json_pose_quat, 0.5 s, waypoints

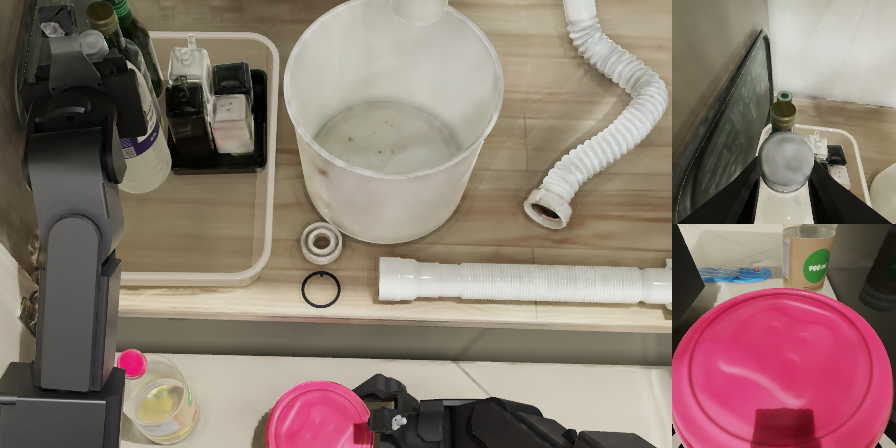R 339 20 79, 1 92 -40, 100 -1 0, 99. L 614 271 491, 90 12 -43, 14 -99 2, 34. Camera 107 22 1234, 42 1 -91, 3 -100 0
{"right": {"position": [0.339, 0.020, 0.079], "rotation": [0.386, -0.592, -0.589, -0.392], "gripper": 0.099}, "left": {"position": [0.614, 0.271, 0.491], "rotation": [0.028, -0.842, -0.065, -0.534], "gripper": 0.034}}

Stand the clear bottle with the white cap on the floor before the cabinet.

{"right": {"position": [0.340, -0.017, 0.083], "rotation": [0.381, -0.596, -0.591, -0.388]}, "left": {"position": [0.573, 0.259, 0.529], "rotation": [0.039, -0.836, -0.064, -0.544], "gripper": 0.000}}
